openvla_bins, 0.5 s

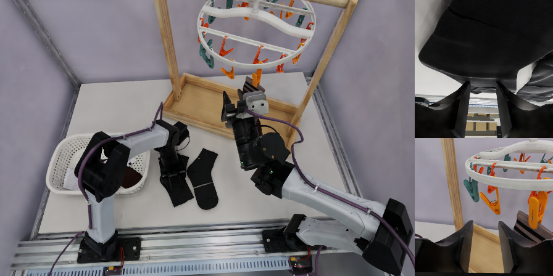R 66 -116 645, -20 -96 20, 98 -19 8, 34. L -117 176 919, 7 73 68, 97 -21 12, 34. Camera 888, -2 -52 -85

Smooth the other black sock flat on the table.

128 128 128 128 128 128 104 128 129 128 128 128 128 97
